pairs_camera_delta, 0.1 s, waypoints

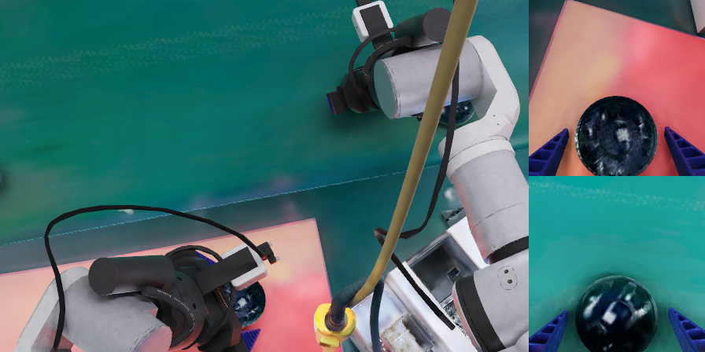R 149 -129 1101, -17 -14 98, 94 -32 11, 90. L -33 161 994, 48 5 88, 48 82 -31, 89. Camera 1009, 0 -35 -94

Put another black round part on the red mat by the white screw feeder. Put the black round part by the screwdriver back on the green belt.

R: position x=+0 y=+2 z=+6 rotation rx=-0.2 ry=-0.2 rz=+0.5 grip=-40 | L: position x=+0 y=+0 z=+0 rotation rx=+0.0 ry=+0.1 rz=+0.1 grip=-40
